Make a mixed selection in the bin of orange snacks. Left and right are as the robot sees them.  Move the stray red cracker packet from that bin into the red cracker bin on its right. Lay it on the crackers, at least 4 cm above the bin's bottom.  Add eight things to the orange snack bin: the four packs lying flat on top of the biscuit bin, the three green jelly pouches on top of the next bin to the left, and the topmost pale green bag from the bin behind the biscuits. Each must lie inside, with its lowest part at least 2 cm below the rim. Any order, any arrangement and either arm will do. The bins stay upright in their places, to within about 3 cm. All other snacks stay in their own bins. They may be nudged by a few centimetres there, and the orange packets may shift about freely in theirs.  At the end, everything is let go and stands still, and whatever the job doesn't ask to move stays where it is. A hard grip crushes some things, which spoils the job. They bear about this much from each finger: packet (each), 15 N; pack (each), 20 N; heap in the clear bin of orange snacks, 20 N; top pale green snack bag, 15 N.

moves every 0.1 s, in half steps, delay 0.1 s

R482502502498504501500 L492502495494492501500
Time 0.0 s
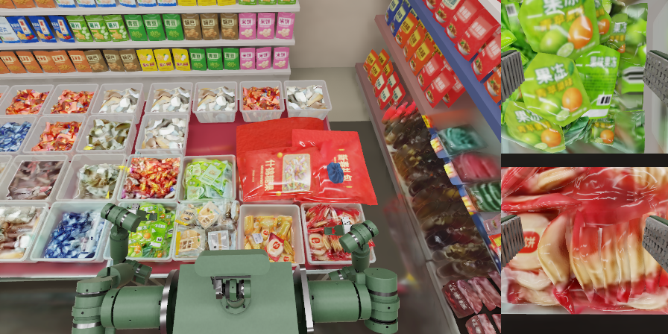C556 R597800362499594533600500503087e605789314 L381799378500595533600500499087e375784321

R466504502497508502500 L485502491488482503500
R433508506492514503500 L472504485475466506500
R405512510488520503500e438490529 L460506480467452511500
R381514510486522504500e421486528 L460542480472458512500
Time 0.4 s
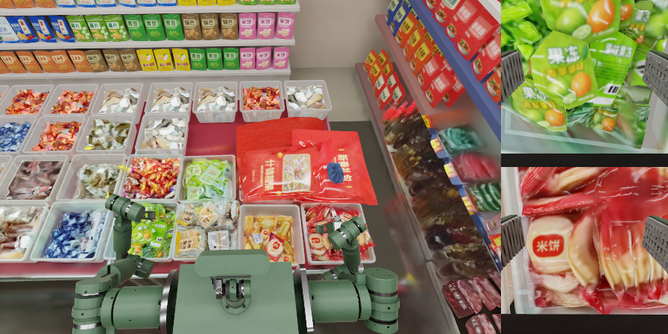C556 R586802363500596529600502494087e596788317 L376801375491598517598505519087e377782325

R373514511485524502500 L462580481479468511500
R368514512485526502500 L473574484487482506500
R368516512485528502500 L488554491
R376538509487524501500 L495528496
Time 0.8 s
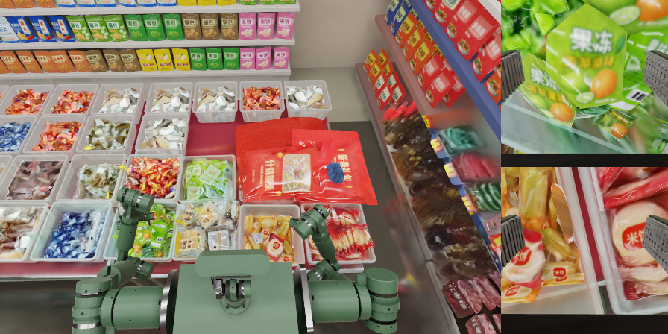C556 R559805366503598517596502473087e578785320 L370814372484599503592514536087e377783323

R383558509488520500500 L498506497
R420578505493514500500
R452590502497506499500
R476572499
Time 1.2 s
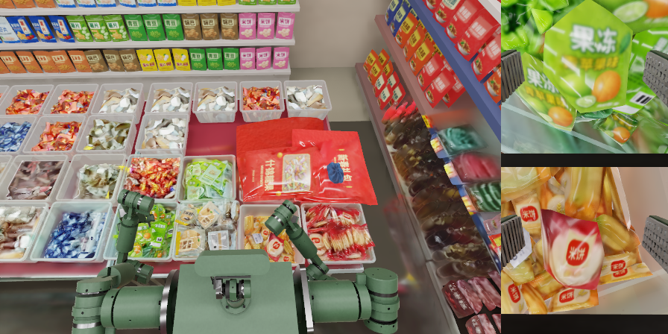C556 R538819368504599511592500461087e567784316 L370816372483599502592515536087e376784321

R489548497
R497524499
R502506499 Le491500496
Le491500496
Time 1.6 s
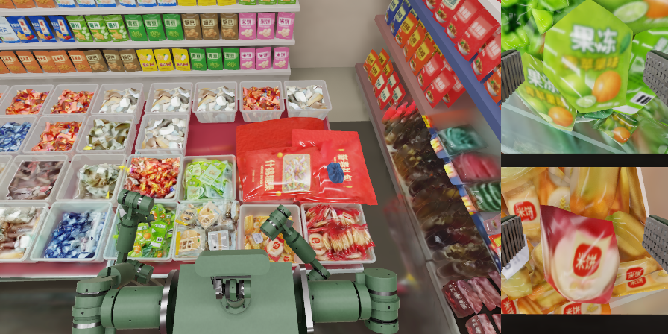C556 R535827368505599510592500461087e568786312 L370816372483599502592515536087e376784321

hold
hold
hold
hold
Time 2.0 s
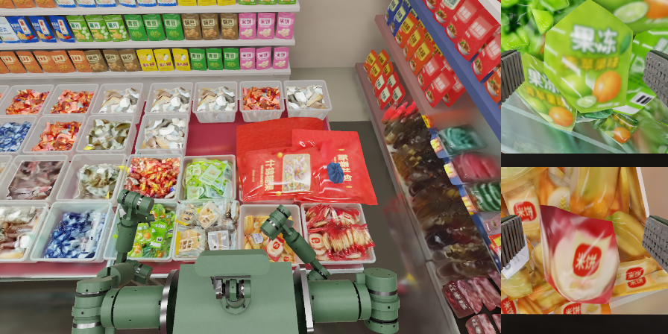C556 R535827368505599510592500461087e568786312 L369816372483599502592515536087e375784321

hold
hold
hold
R493506485496500500500 L500520500496500498500
R484512470492502503500 L502542499490500495500
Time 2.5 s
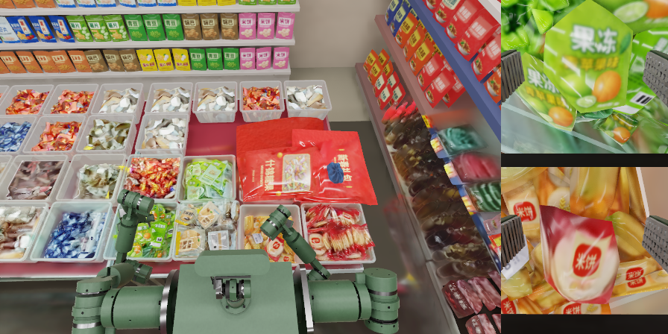C556 R535828367505599510592500461087e568786312 L370817372484599502592514536087e375784320

R472518451489502505500 L498550497488500496500
R468524437487502506500 L496550498492500498500
R474534450490502504500 L495540496
R482542467492500503500 L495530496
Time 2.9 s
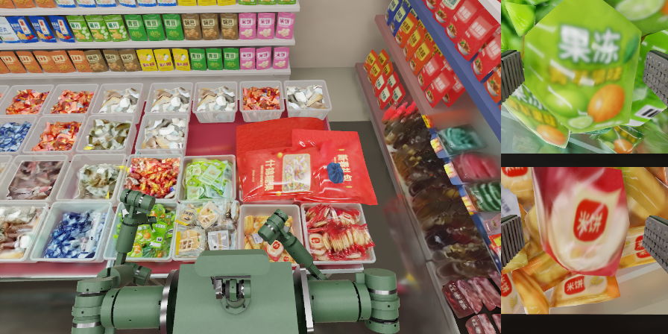C556 R530832357502600502591499459087e565788307 L369826372486599496592514535087e374785318

R491544482 L498516497500500500495
R499542494 L501504497499502498495
R502534499e522510493 L499500498499502498495
R502526499e518508496 L499500498500500500495
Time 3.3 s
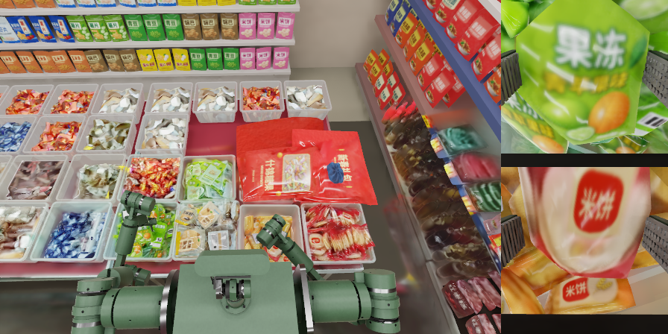C556 R528841354500600499591499459087e567789302 L369829372487599496593514535084e374786316

R503514501502500499495 L500500500500500500495
R502504499500500500495 L502500499500500500495
R500500500500500500495 L502502499500500500495
R500498500500500500495 L501502497498500501495
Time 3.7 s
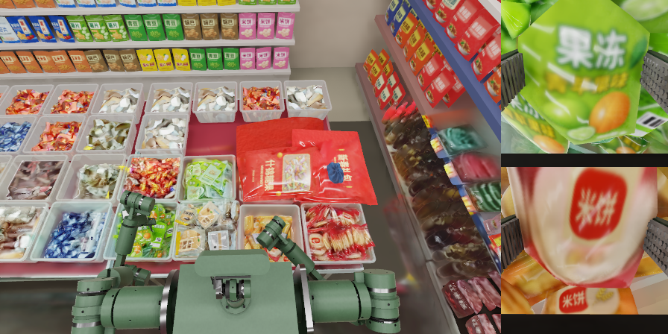C556 R528844354501600499591499459083e569790302 L369829372487599496592514535079e374786316

R500498500500500500495 L499502498498500501495
R500500500500500500495 L500500500500502500495
R500500500500500500495 L501500497500502500495
R500500500500500500495 L501502497499500498495
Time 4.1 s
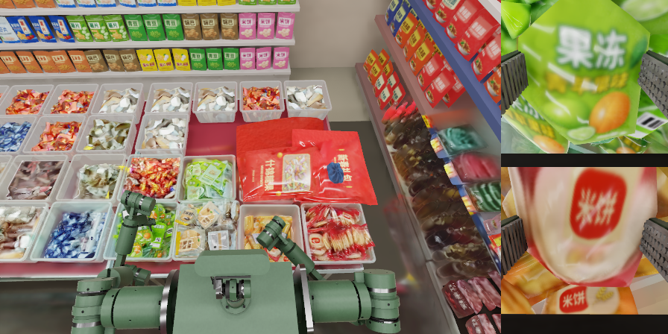C556 R528843354501600499591499459078e569790302 L369829372486599496592514535075e374786316

R500500500500500500495 L499502498499500498495
R500500500500500500495 L500502500500500500495
R500500500500500500495 L502502499500502500508
R500500500500500500495
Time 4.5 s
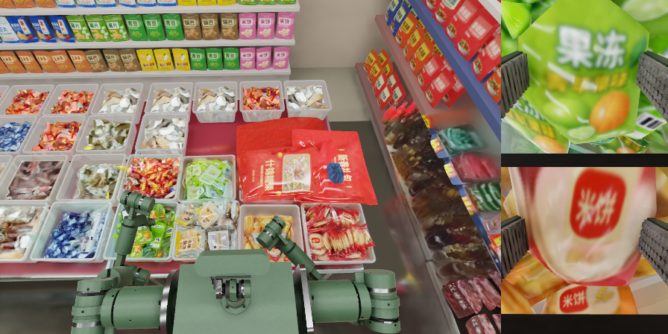C556 R528843354501600499591499459076e569790302 L369829372487599496592514536073e374786316

R500500500500500500508
hold
R500486500 L502488499
R501472502 L502476499
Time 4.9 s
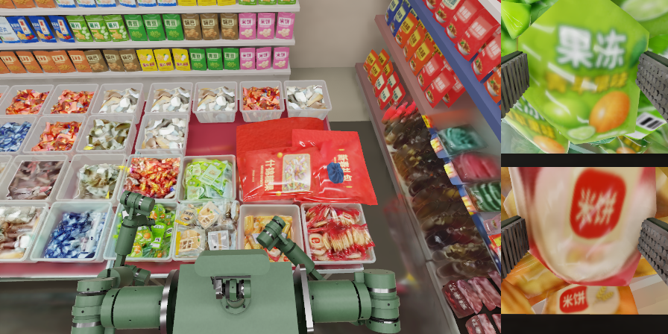C556 R528843354501600499591499459076e568790303 L369829371487599496593514535073e374786317

R504444507 L506450501501506497500
R506422510 L508430502500512496500
R507396515 L515400505502518492500
R510378515503500501500 L521378503503522489500
